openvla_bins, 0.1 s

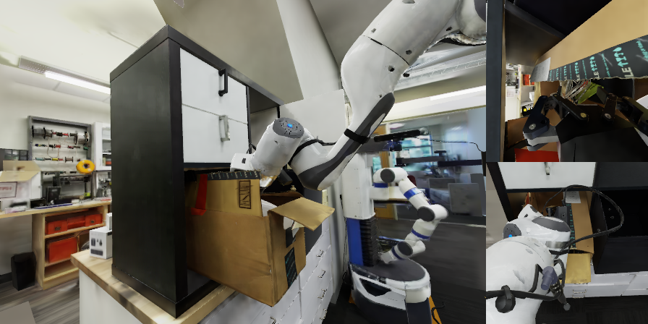R -7 150 646, -32 66 68, 56 71 -43, 85. Camera 356, -5 -100 6

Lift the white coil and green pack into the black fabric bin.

126 131 132 128 128 128 245
